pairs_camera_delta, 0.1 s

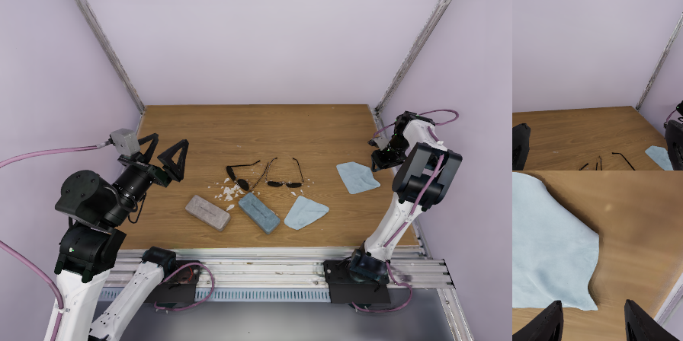R 481 -11 923, 0 52 85, 96 -23 14, 41. L -195 -63 522, 44 -79 43, 85 21 -49, 91. Camera 852, 0 -51 -86

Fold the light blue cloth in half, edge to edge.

R: position x=-2 y=+5 z=+3 rotation rx=+0.1 ry=+0.5 rz=+0.7 grip=-1 | L: position x=+0 y=+0 z=+0
